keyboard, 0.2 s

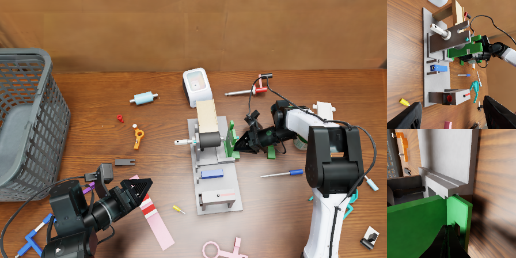R 134 829 381, -84 54 -8, 53 84 4, 0. L -137 663 196, 63 45 63, 54 -84 5, 60. Camera 866, -1 88 48, 100 1 0

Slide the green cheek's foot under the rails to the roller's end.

L> x1
